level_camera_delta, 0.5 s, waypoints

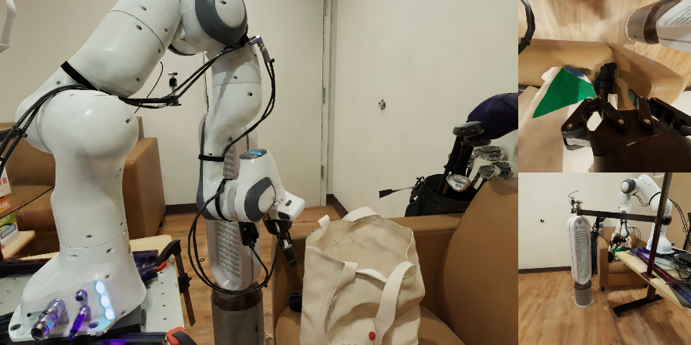R 72 526 891, 27 94 21, -14 -18 97, 57. Camera 507, -1 29 96, 100 3 0

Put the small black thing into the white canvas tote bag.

R513630510503509497499
